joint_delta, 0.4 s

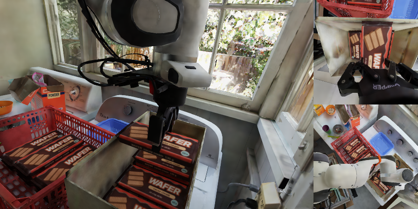R joints -14 3 -7 -124 1 127 48, 506 -197 243, -1 1 -100, 94 34 -1, 75. Camera 240 -392 482, 70 60 -38, 68 -73 11

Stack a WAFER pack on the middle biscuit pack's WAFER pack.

R500561501467511599491461
